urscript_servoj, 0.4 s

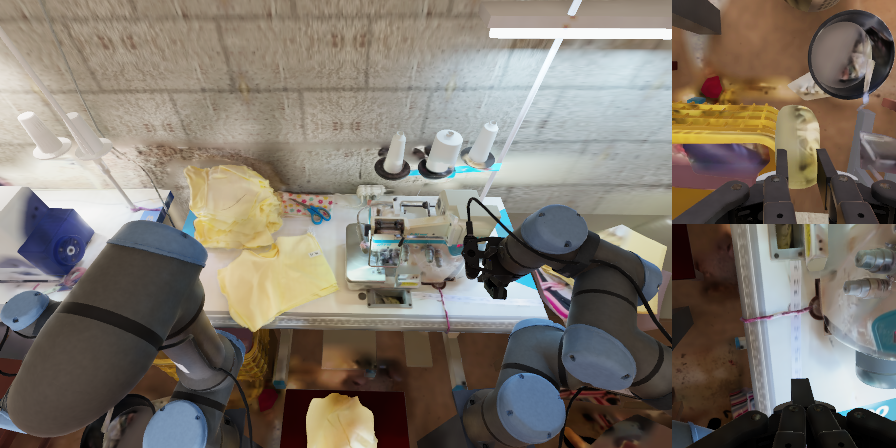R joints -36 -37 -129 -97 77 -28, 260 -324 1028, 26 -5 -96, 95 -15 26, 0. L joints -16 -85 -141 -44 91 253, 214 642 803, -2 1 -100, 0 100 1, 21. Camera -110 47 1725, 63 -4 -78, -7 -100 0
servoj([-0.6224, -0.6503, -2.2562, -1.6901, 1.3380, -0.4928]) # right
rq_move(255) # right
servoj([-0.2746, -1.4824, -2.4546, -0.7738, 1.5936, 4.4226]) # left
rq_move(193) # left

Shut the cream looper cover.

servoj([-0.3727, -0.6759, -2.4610, -1.5440, 1.2334, -0.8479]) # right
servoj([-0.0902, -1.8530, -2.2387, -0.6238, 1.5834, 4.6063]) # left
rq_move(255) # left
